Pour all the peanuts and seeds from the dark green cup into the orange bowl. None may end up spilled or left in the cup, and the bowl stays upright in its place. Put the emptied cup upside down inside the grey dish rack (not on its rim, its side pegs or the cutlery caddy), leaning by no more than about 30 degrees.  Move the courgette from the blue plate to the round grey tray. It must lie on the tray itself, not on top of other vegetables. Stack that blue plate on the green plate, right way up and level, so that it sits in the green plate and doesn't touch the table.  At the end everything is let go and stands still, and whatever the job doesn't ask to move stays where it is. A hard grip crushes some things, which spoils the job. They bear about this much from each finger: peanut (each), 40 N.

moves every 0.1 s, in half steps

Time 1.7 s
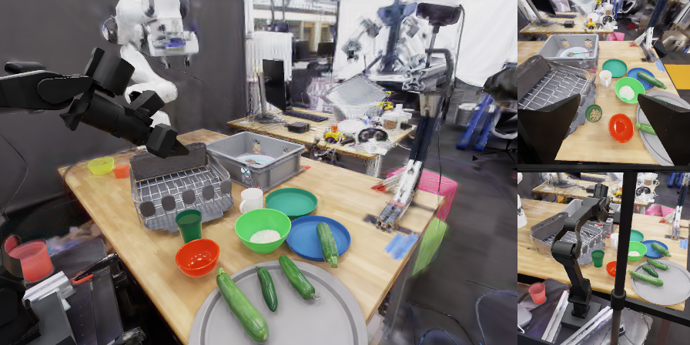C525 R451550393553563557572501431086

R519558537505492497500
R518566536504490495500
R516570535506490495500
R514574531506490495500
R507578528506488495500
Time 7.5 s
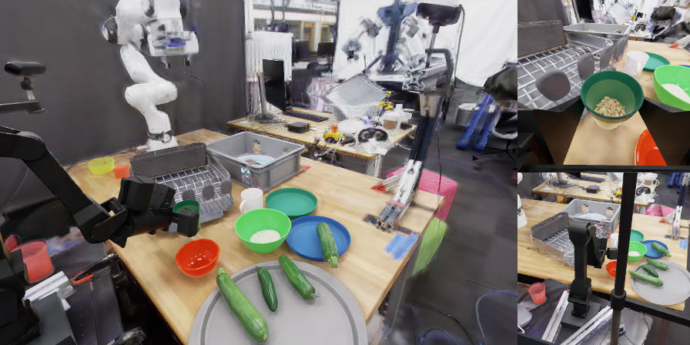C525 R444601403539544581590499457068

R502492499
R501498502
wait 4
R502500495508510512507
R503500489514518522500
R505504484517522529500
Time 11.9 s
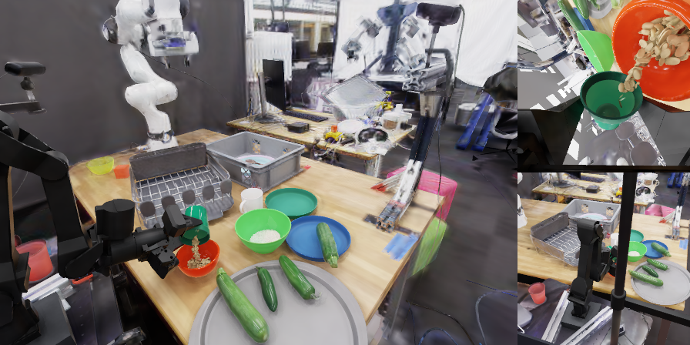C525 R456600382570528566446581523069

R503502492522508520500
R502502490522508520500
R503500489523508522500
R502502490523508524500
R503502492525508523500
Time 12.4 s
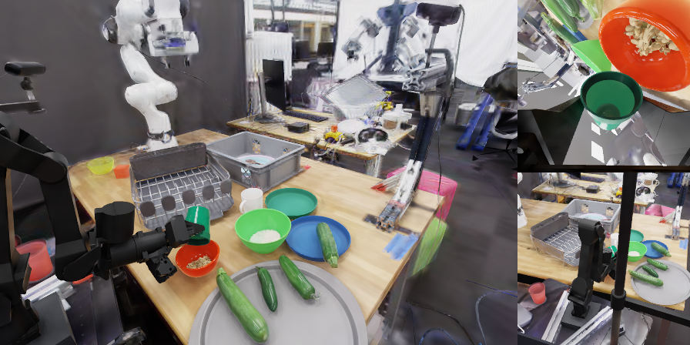C525 R457600380570528566435563542069

R503502492525508523500
R503498492523508524500
R499494494519508524500
R500484496510508520500
R500476500504506516500
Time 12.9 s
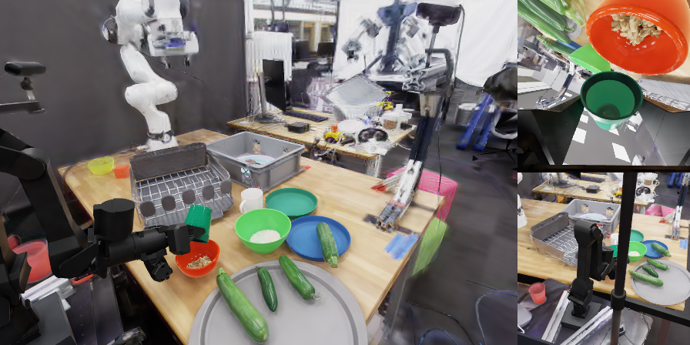C525 R458597378569531565429543556069

R500474500501506520500
R497474499500506522500
R499474498498508528500
R499474498499508530500
R497474499501508533500
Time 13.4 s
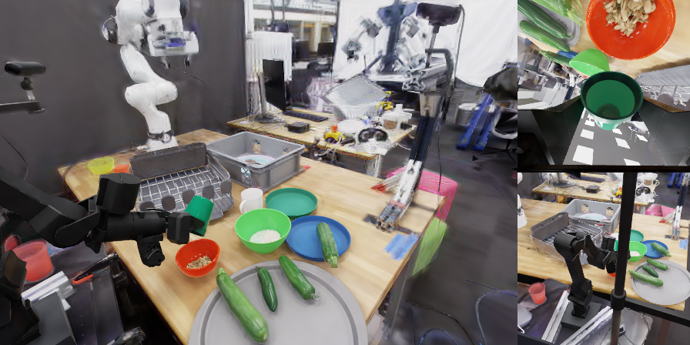C525 R458591378565546560425527560069

R497474499501510533500
R500484500499506521500
R500496500499502507500
hold
hold
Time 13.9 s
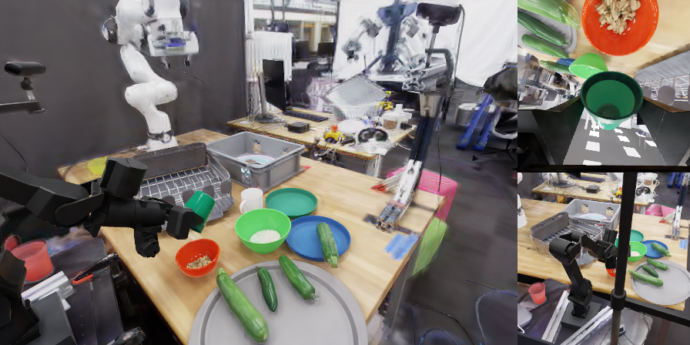C525 R457588378561553558425518563069

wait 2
R499500503
R504496512
R511490521499498503500
R515484537499494503500
R518482549499494503500
R520478562500492504500
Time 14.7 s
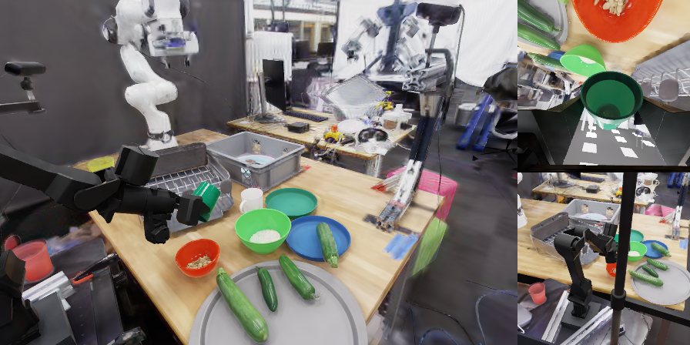C525 R461585387558555560422517560069

R521476572498492505500
R522476583498492505500
R517478595499490507500
R513480604497490508500
R506482612496490506500
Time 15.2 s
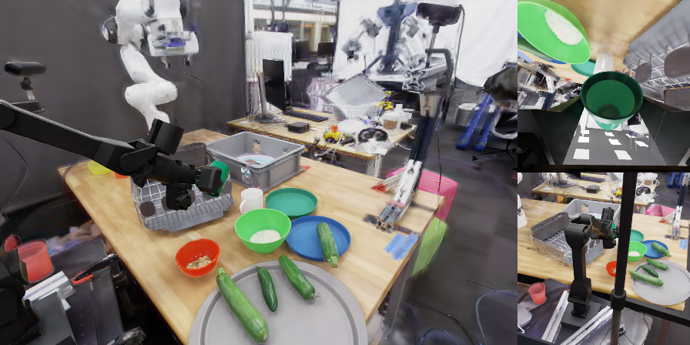C525 R465580410550559563416514553069

R500486619496488506500
R493492623496488506500
R483494625496488506500
R472500625495488507500
R464504622496490506500
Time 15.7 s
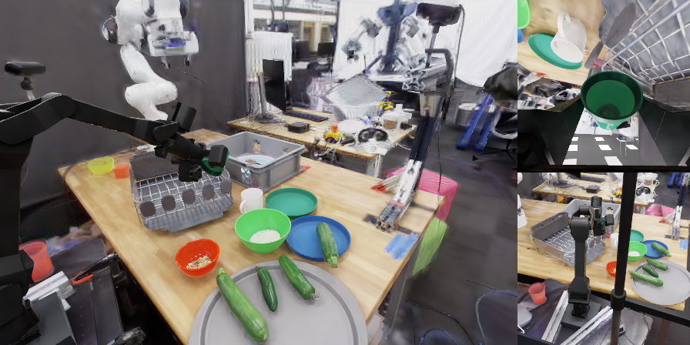C525 R461580441539564566410511543069

R456510619496490505500
R447514615496488505500
R440516607494488505500
R437520595496490505500
R436524585495492503500
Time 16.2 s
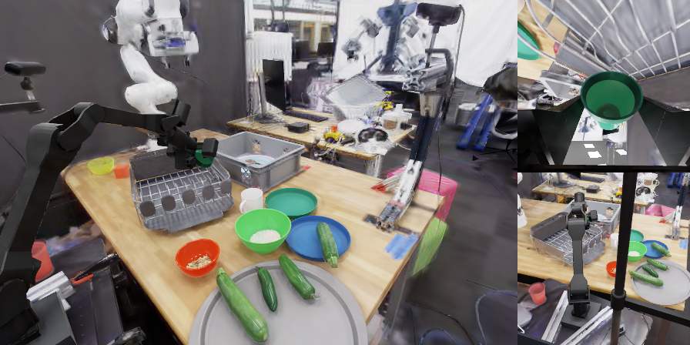C525 R447585468531569566406509534069

R435524576495492503500
R436524564495492503500
R441522552496492502500
R448520543498494501500
R458516533498496501500
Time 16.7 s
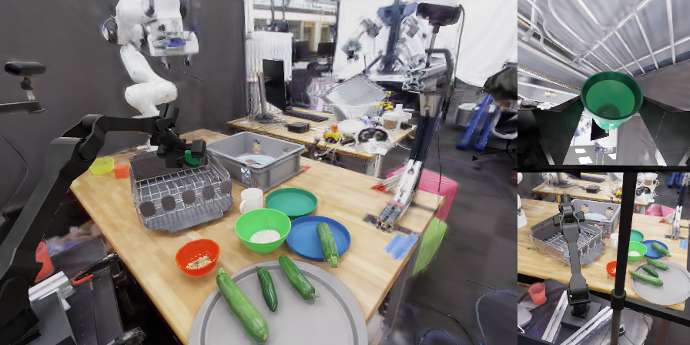C525 R432591482525571566404509527069

R469512523
R482506514
R494504505
hold
hold
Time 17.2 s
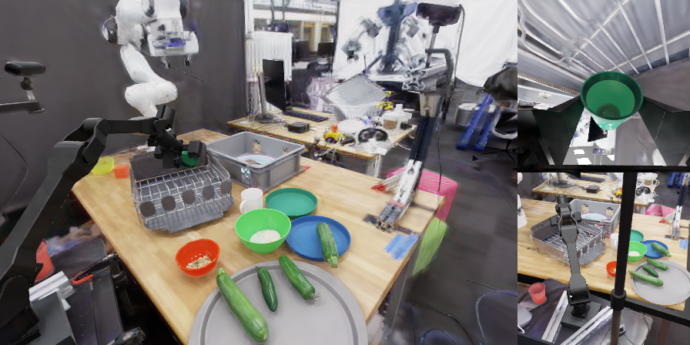C525 R428592484525571565404509527069

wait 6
R501508502500498500509
R500520504
R498524505
R498526505
R498526505
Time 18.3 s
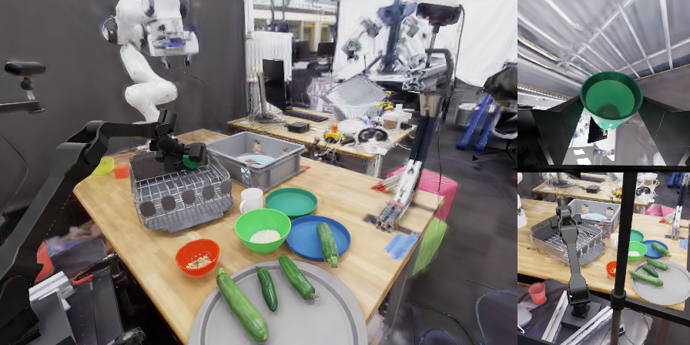C525 R429597485525571565404509527070

R496526506501500502500
R497528504
R497526504
R498526505
R497526504
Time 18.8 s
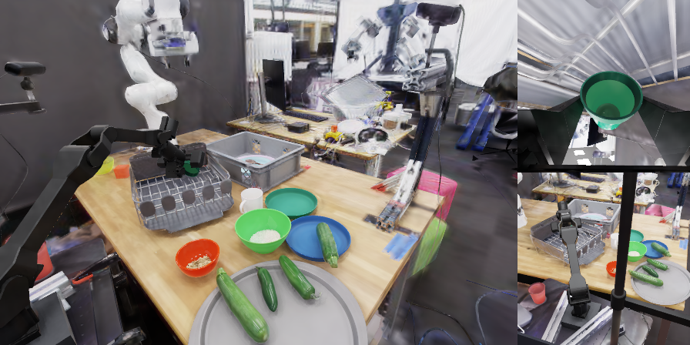C525 R428603486525571566404509527070

R496526502
R501524502
R498520501
R497514499
R498512496
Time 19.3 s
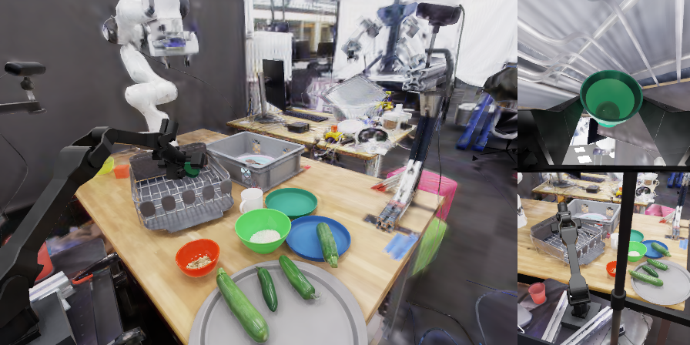C525 R428604487525570567404508527070

R496516488494500501500
R495516482491500500500
R494514488494500501500
R494514488494500501500
R494516485491500500500
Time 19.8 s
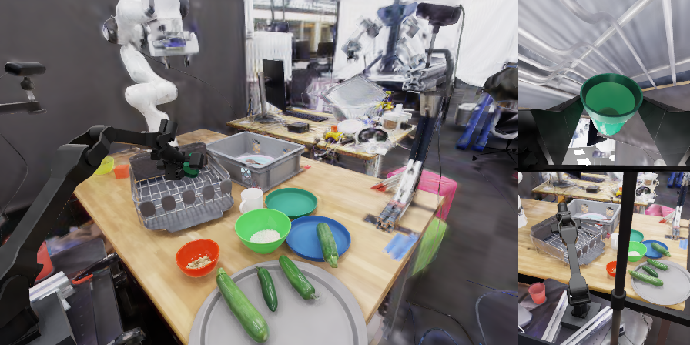C525 R428604485525571565404509527070

R492518484491500500500
R494514488
R496516488494500501500
R495514489494500501500
R495512489494500501500
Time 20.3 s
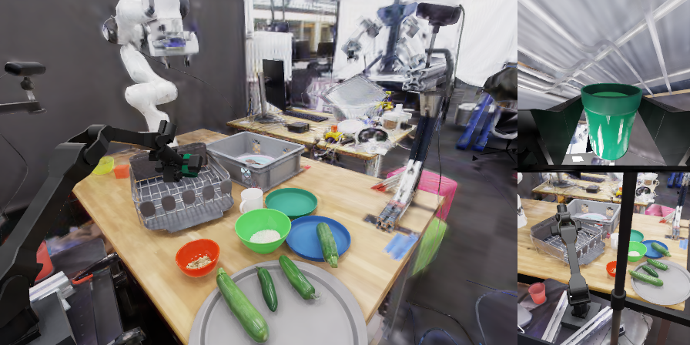C525 R427607482525575561404510527071

R496514488494500501500
R497506490494498501509
R497502495
R498500496496500500500
R497500495
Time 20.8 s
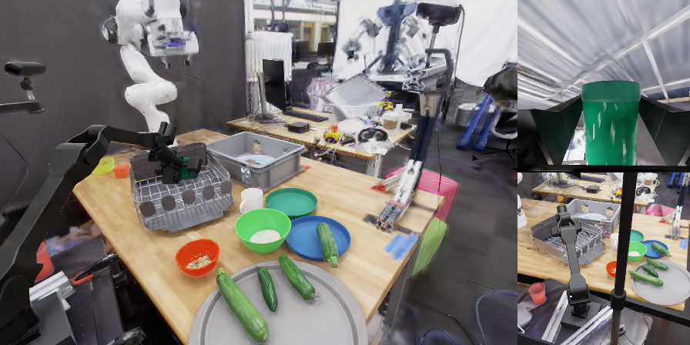C525 R426609480524578558404511526071

R498500492494500501500
R496504493492500502500
R497498495
R496498502496500500500
R495502503492500502500
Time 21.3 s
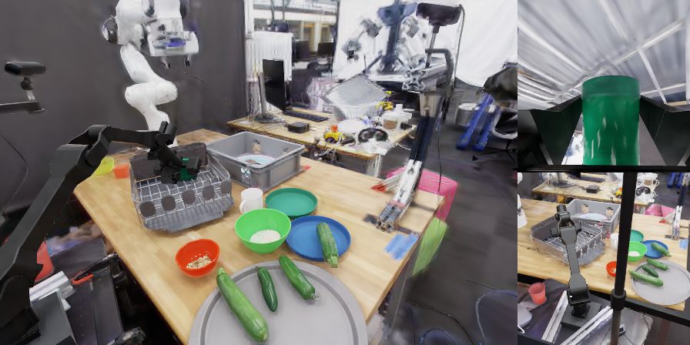C525 R425609478524581553404512526071

R496502505492500502500
hold
hold
R496502500
hold
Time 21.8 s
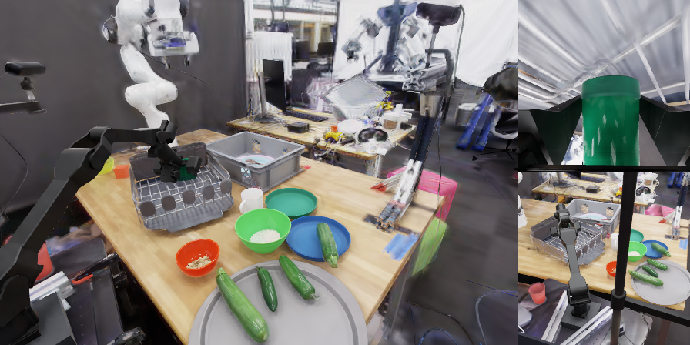C525 R425609479524583551404512525071

hold
hold
hold
R498502501500498500514
R500500500500500500511
R499490498502500499505
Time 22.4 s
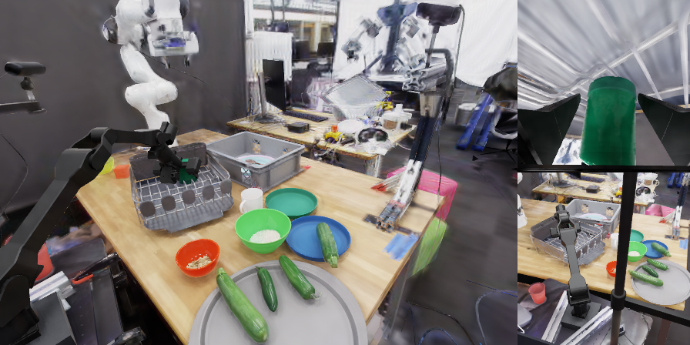C525 R424611478523583550404511525082

R502472499
R503466501506500499500
R501466502506500499500
R501468502
R501466502506500499500
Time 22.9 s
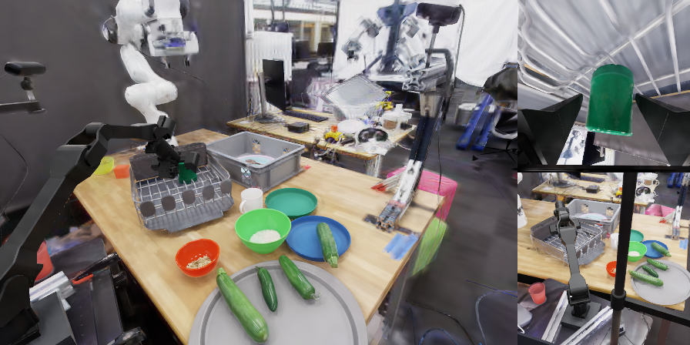C525 R424604478524582553404511525079

R501466502506500499500
R504466500
R503468501504500498500
R503466501506500499500
R502466499505498497500
